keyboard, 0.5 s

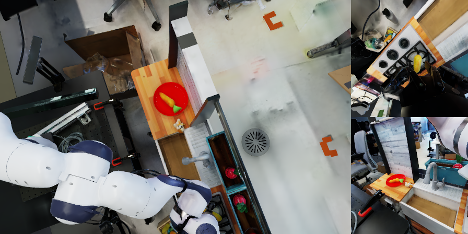R 136 1177 -257, 13 99 -6, 39 0 92, 51. Camera 1388, 0 99 17, 100 0 0

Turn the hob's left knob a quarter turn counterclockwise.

> a54 f27 s20 i3 e2 j7 x1
